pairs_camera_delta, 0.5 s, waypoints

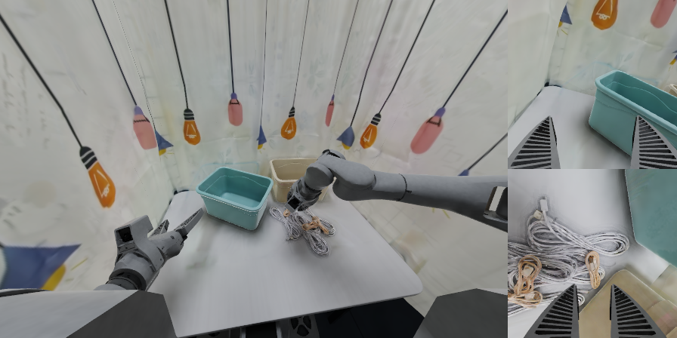R 187 162 675, 0 49 87, -69 -63 35, 51. L -242 168 506, -2 -20 98, 95 -32 -4, 119. Base. Camera 591, 1 -84 -55

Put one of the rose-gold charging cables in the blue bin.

R: position x=-6 y=-10 z=+14 rotation rx=-15.7 ry=-7.5 rz=-10.1 grip=-12 | L: position x=+0 y=+0 z=+0 | base forward=+0 left=+0 turn_left=+0.0
